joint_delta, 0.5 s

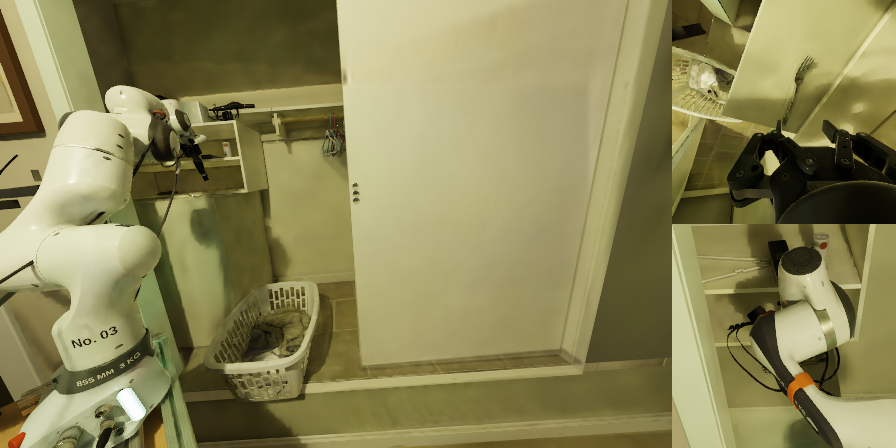R joints 51 27 17 -56 -19 102 82, 656 -394 906, 23 -31 -92, 93 -22 30, 72. Camera -592 -87 861, 70 -68 -23, -71 -70 -8

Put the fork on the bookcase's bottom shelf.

R517593503639545415577499
